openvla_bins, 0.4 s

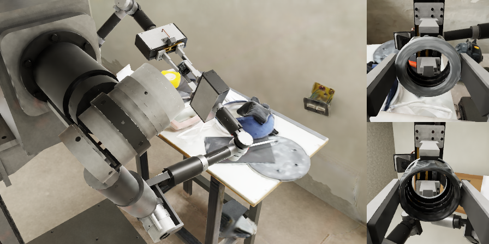R 8 -166 1092, -58 -74 34, -23 55 80, 44. L -3 -181 1097, 59 73 -34, -78 39 -50, 45. Camera 795, 0 -78 -62

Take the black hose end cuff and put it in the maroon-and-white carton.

129 127 127 129 129 129 189 128 128 128 128 128 128 0
